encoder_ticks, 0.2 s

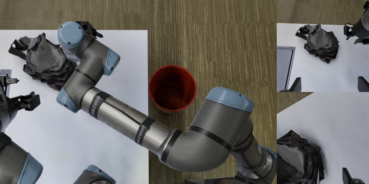R joints -36 -126 -67 -67 88 82, 577 238 178, 14 12 -98, -47 -86 -17, 40. L joints -44 -53 -109 -85 69 42, 378 366 435, 51 1 -86, -2 -100 -2, 88. Camera 150 40 1248, 25 -2 -97, -8 -100 0
1636,609,1291,1286,3048,2983,40,1545,1444,809,1080,2838,2530,88

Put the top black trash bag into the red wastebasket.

1645,479,1465,1243,3077,3033,39,1545,1444,809,1080,2838,2530,88
